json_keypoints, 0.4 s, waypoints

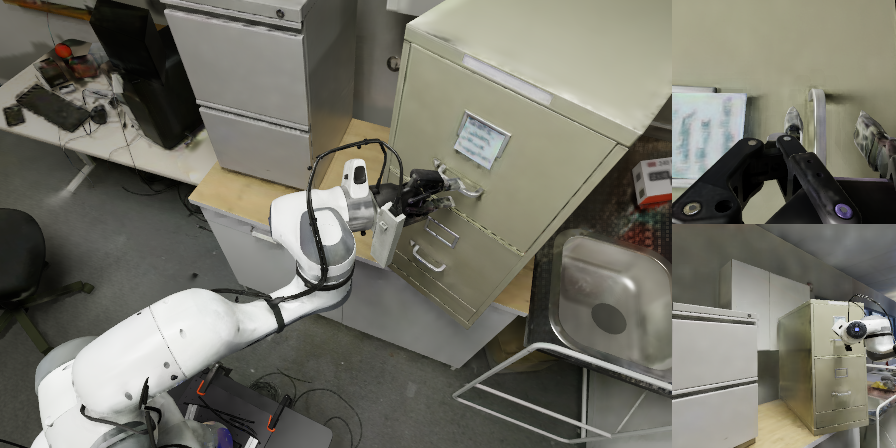R 607 -368 535, 63 -77 -9, -10 4 -99, 38. Camera 97 -355 1103, 51 24 -83, 42 -91 0
{"arm": {"points": [531.2, -275.9, 546.0, 610.0, -369.3, 563.6, 604.3, -367.0, 506.0]}}

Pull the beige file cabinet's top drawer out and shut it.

{"arm": {"points": [541.6, -281.4, 545.8, 622.6, -372.6, 564.9, 617.4, -370.9, 507.3]}}
